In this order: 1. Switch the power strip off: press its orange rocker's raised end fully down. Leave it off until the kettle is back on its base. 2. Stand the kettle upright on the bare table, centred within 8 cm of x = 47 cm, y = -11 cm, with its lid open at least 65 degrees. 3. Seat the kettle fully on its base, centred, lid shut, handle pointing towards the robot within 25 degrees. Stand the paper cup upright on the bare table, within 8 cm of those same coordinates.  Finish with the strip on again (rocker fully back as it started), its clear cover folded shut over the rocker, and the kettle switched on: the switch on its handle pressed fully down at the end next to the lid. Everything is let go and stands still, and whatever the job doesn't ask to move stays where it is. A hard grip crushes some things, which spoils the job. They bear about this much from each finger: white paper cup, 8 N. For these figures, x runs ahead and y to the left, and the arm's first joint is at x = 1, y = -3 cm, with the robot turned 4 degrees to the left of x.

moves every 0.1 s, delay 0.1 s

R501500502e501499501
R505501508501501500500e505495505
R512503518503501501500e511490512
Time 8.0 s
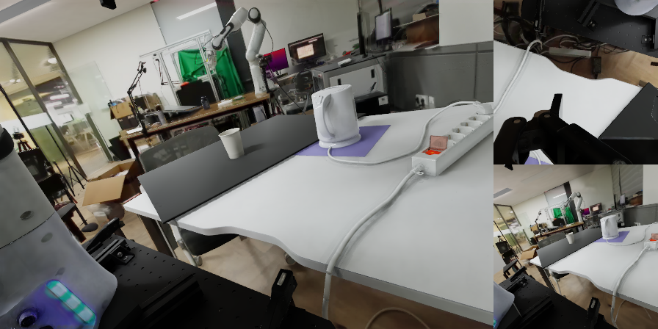C520 R467467350496599485407501536089e388406274

R521506531505503501500e518483521
R530509543507505503500e527476531
R538512553509507504500e536472541
R548517561510509504500e544469550
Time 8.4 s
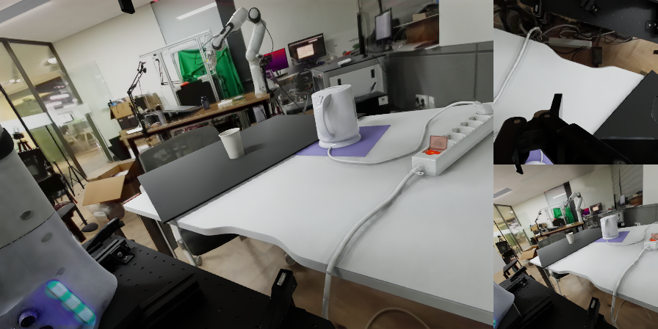C520 R473469359496600492407499538089e393402280

R557522566510511504500e551469559
R566529570510513504500e558472567
R574537571509515503500e563477574
R583546569509517501500e568484580
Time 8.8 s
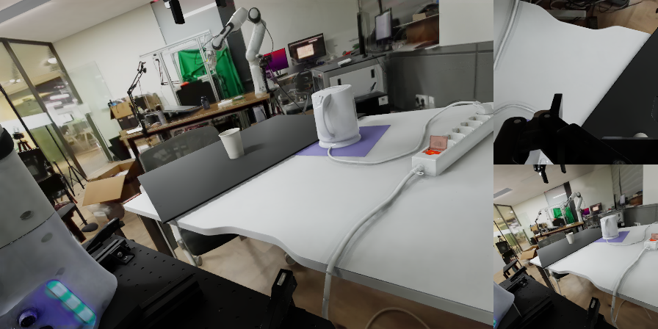C520 R490477378494600504412493546089e406395295

R590556565508519500500e571493584
R596565558507521498500e573503586
R600573549505522496500e574514587
R603579539504522494500e573524585
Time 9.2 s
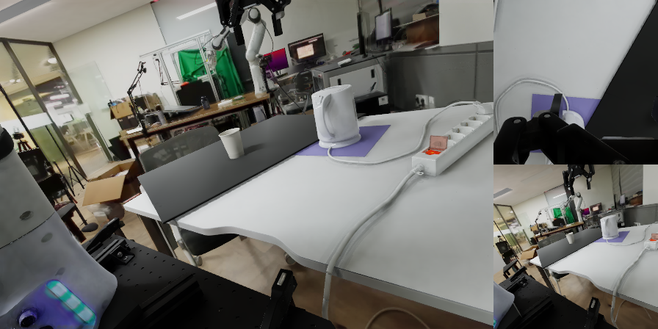C520 R516495395499599514421490561089e425394317

R602585530502522492500e571534582
R600588520501521490500e567544579
R595588510499520488500e562551574
R589587501498519487500e556557568
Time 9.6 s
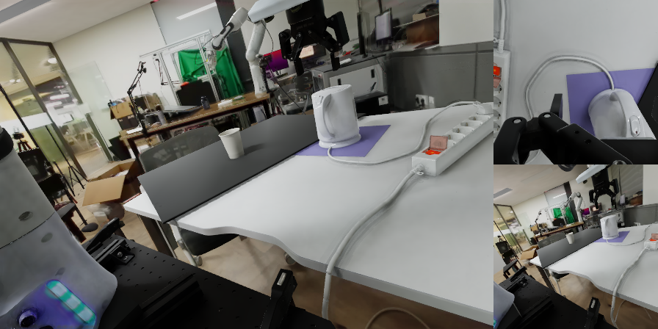C520 R544521399511598515435496576089e444403338

R582583494497517486500e549561561
R575577488497515485500e543562554
R566570484496513485500e536562547
R557561482496511486500e530559539
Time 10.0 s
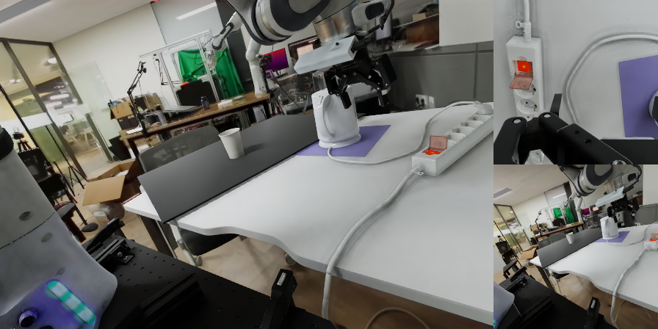C520 R565546394526596509448507585089e457419353

R548552482496510487500e523554532
R539541485497508488500e518546526
R530530488498506490500e512537520
R521518494499504493500e507526514
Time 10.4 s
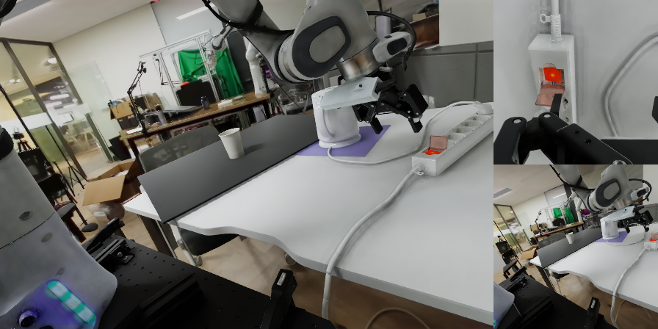C520 R576561388537593502456516588089e464432361

R514508499499503496500e502516510
R509500502500502497500
R506497503
R504497502
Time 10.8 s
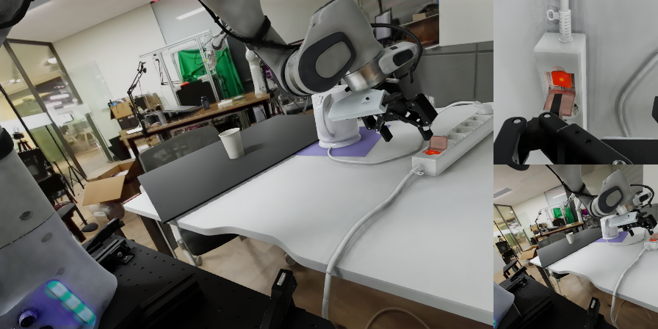C520 R579563387540592501457517589089e466436363

R503498501
R502498500
R502499500
hold
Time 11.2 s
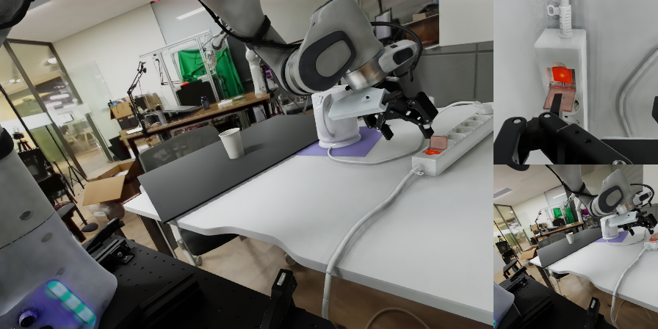C520 R580563387541591501458518589089e466436363

hold
hold
hold
hold
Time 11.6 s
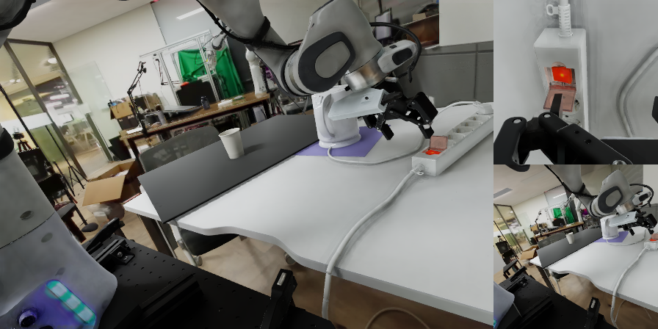C520 R580563387541591501459518589089e466437364

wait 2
R499503501
R499505501
R499512501
R498516502500499500500
R498515503
R499515503
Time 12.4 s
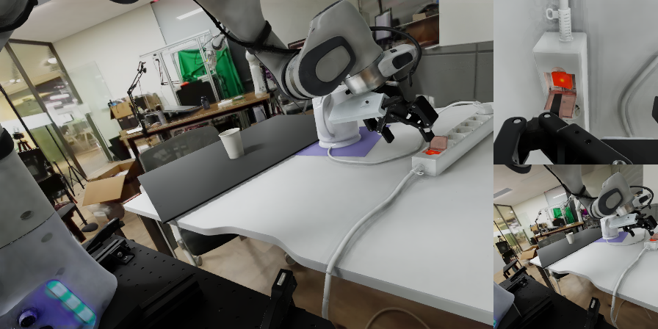C520 R580565387541591500459519589089e466438364

R500513503
R500509503
R501508503
R501507502
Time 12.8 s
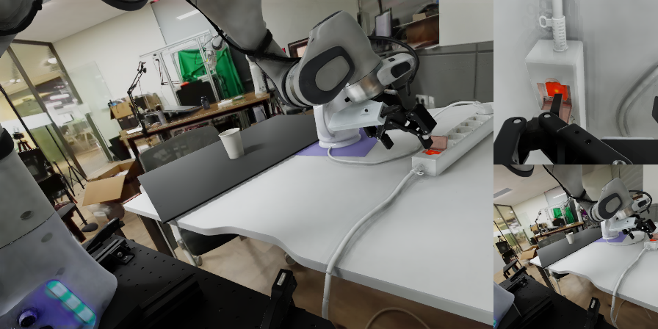C520 R579569387542591500458519589089e467441365

R501508502
R501509502
R501509502
R501509502
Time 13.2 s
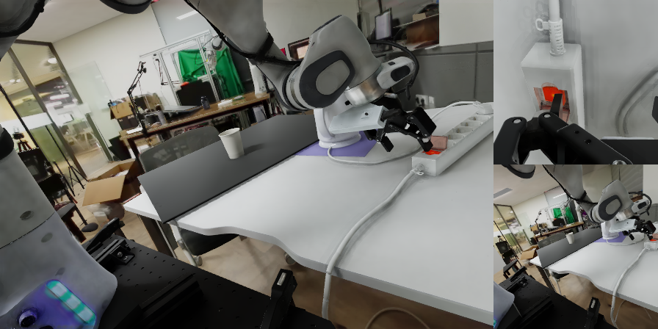C520 R579571387542591500458520589089e467442366

R501507502
R500507502
R499506501
R499506501
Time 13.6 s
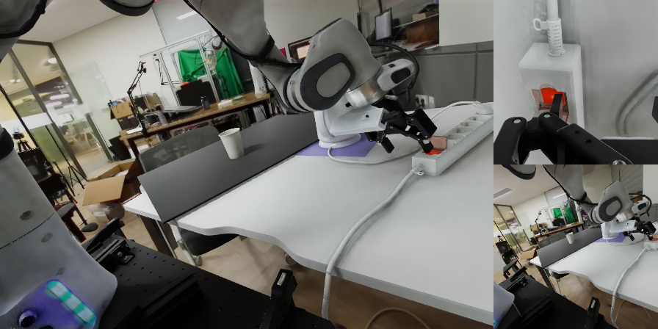C520 R580571387542591500458520589089e467443366

R499505501
R499505501
R499505500
R498505500
R497506499
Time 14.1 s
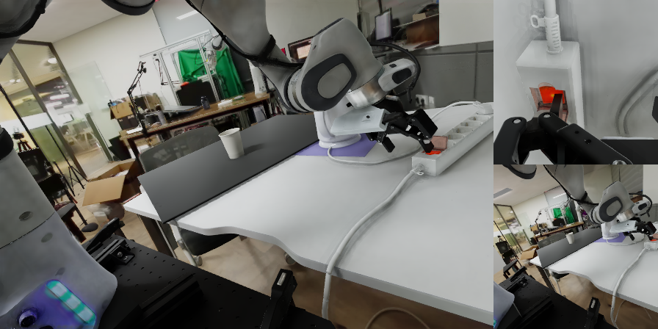C520 R581571388543591501459518589089e468443365

R496506498
R495506498
R495506498
R495506498
R495506498
R495506498
R494502498
R494499498
R493489497
R492480497
R490467498499498502500
R488454499500497502500
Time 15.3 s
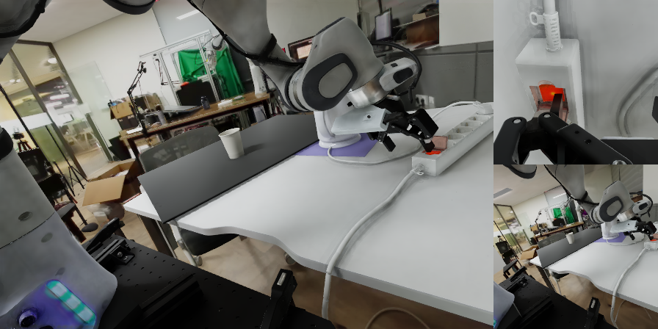C520 R581570388543590502459518590089e468441364

R479443509501494504500
R469438519501490505500
R459436529502487506500
R452437536503484506500
